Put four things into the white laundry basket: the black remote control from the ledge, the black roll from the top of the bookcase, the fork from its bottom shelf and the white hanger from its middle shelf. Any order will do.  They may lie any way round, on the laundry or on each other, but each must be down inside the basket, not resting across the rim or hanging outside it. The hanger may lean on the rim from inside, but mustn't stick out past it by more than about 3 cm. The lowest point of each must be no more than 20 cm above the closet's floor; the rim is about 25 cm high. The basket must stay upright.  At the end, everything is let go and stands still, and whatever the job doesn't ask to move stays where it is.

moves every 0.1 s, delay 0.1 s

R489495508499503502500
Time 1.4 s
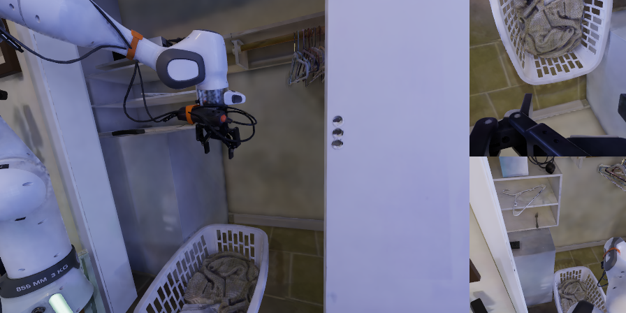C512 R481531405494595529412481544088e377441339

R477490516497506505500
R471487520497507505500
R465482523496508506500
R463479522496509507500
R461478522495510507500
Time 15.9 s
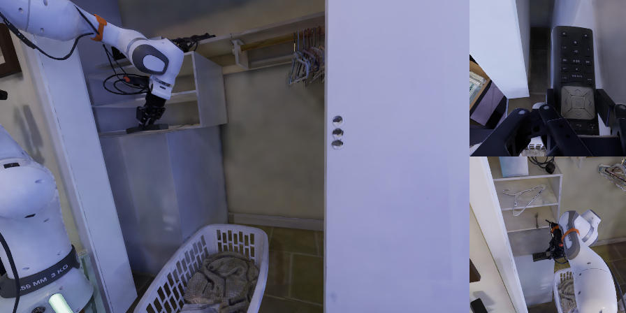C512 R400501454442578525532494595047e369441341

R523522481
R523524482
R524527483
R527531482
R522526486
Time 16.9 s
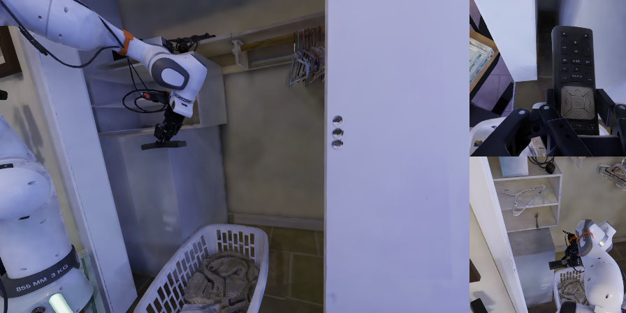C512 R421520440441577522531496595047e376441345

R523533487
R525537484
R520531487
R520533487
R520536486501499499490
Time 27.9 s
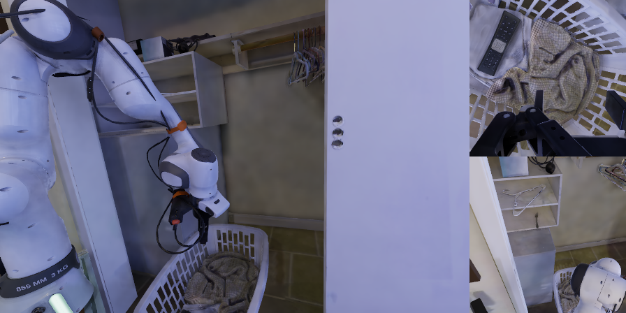C512 R457601409482593533486465593067e403448366

R504415523507493485500
R502414524507493486500
R500414525507493487500
R499414526507493487506
R498415526507493487506
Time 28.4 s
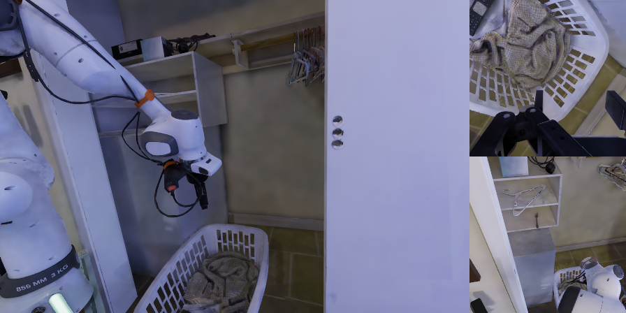C512 R459572418496592539470461587068e379441350

R496416527507493487505
R495416527507493487500
R494416527507493487500
R495416528507493488500
R495415529507493488500
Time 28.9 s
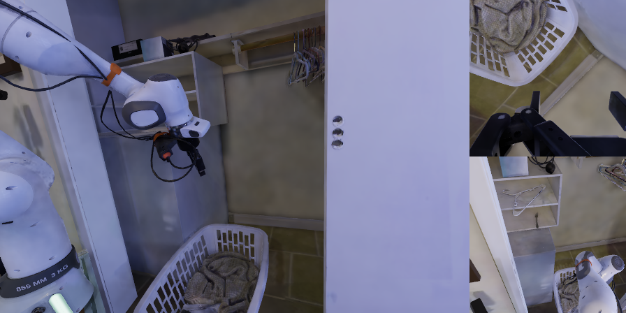C512 R458546426507588547456460580073e362442338

R496415530507493488500
R495415531506494488500
R494415532506494488500
R493416533506494488505
R492416533506493488505
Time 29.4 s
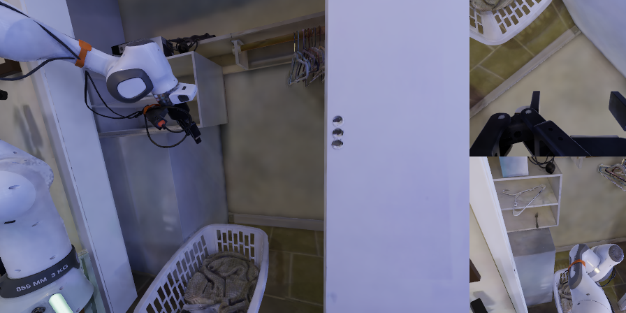C512 R456514437517580557440462571074e350447329

R491417533506493489500
R491417533506493489500
R490417533506494489500
R489418533506494489500
R488418534506494489500
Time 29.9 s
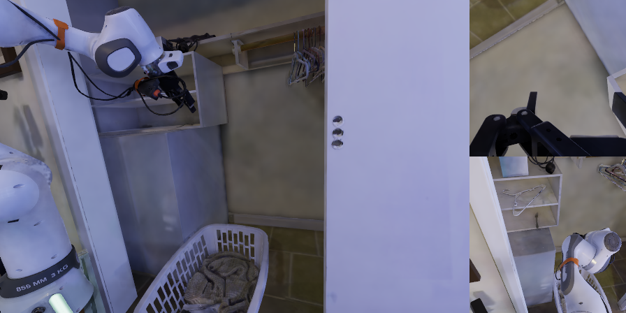C512 R452488446524572566429467562079e347449326

R487418535505494490500
R487418535505494490500
R486419536506494490500
R487419538506494490505
R488420539506494490505
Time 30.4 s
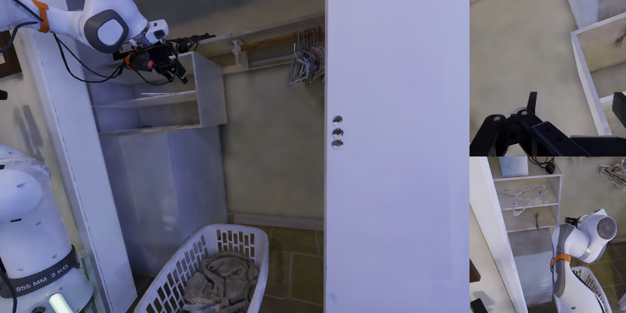C512 R445459456529561574419474553079e346449325

R489420540506495490505
R490420541506495489500
R491420543506495489500
R491419546507494489500
R493421552507494489500
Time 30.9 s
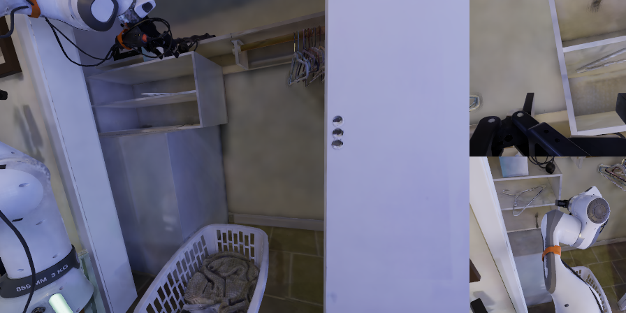C512 R437432467531551580412484545084e349447329

R499442542506496492500
R501444546506496492500
R502447553507495491500
R501445561508494489500
R503456556506495491500
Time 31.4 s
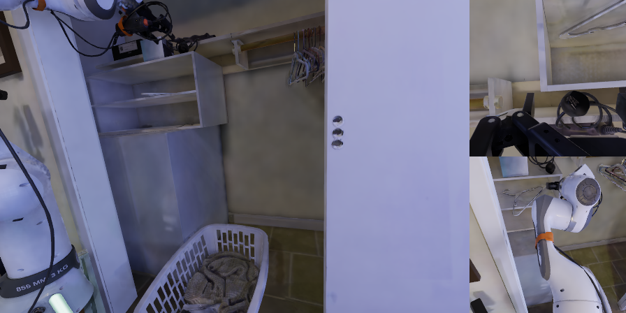C512 R432412479532541586408492538084e355444336

R507468546505496494500
R510477535504497496500
R510481526503498497500
R508483522503499497500
R506484520503499497500
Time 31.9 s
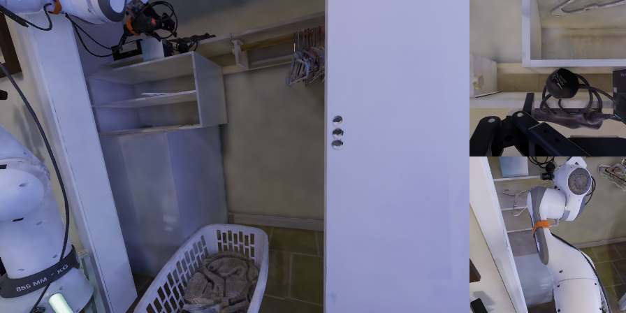C512 R431403493530535589406498533084e363441346

R506485520503499497500
R506486519503499498500
R507487516503499498500
R508489514
R508489512
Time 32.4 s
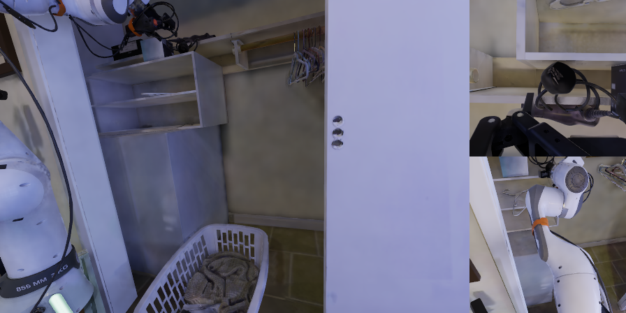C512 R430402496530533590405500532084e365441348

R507490511
R507490510
R507490510
R506492509
R505495507
